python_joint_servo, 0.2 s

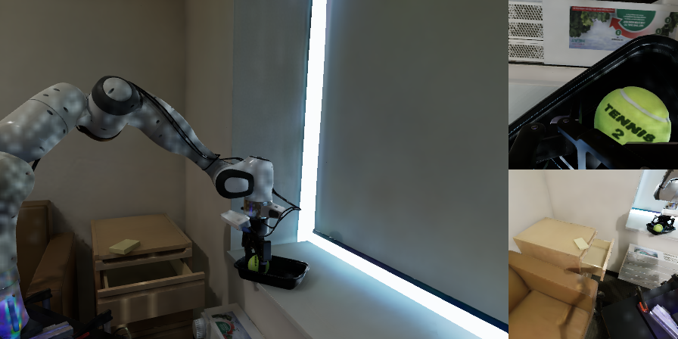R joints 2 52 -39 -94 40 129 -19, 574 -344 75, -4 1 -100, 59 81 -1, 89. Camera -371 -820 530, 88 45 -13, 46 -89 2
arm.servo_j([0.040, 0.912, -0.685, -1.638, 0.691, 2.253, -0.328])
arm.gripper.move(0.089)

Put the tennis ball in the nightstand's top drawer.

arm.servo_j([0.018, 0.931, -0.665, -1.617, 0.712, 2.290, -0.366])
